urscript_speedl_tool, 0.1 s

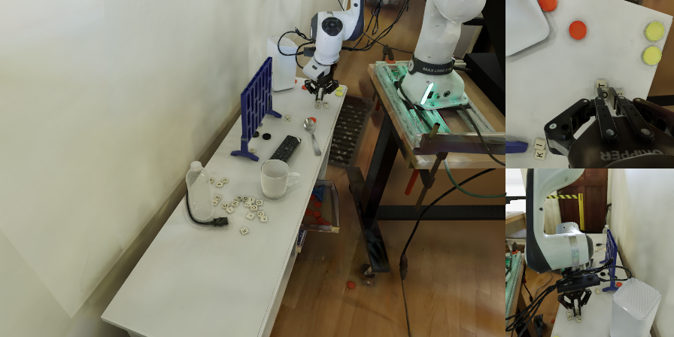R 259 795 1242, 2 96 27, 100 -1 -6, 17. Camera 825, -1 69 72, 100 1 0

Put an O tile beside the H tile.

speedl(in_tool([0.000, 0.000, 0.000, -0.02, 0.01, -0.03]), a=5)
rq_move(255)
